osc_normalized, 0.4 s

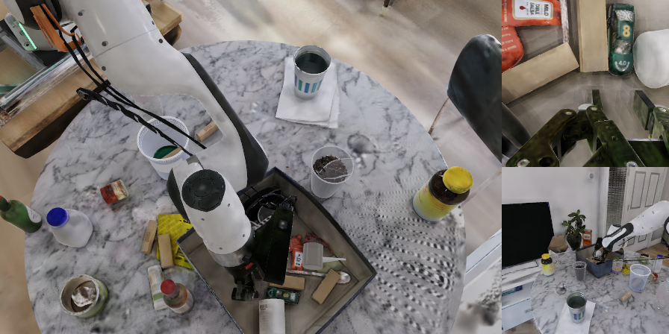R 819 -144 28, 34 -3 -94, 48 -86 20, 38. Camera 914 -271 897, -29 34 -89, 76 65 0

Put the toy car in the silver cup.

[0.082, 0.042, -0.011, 0.096, -0.046, 0.014, 0.13]
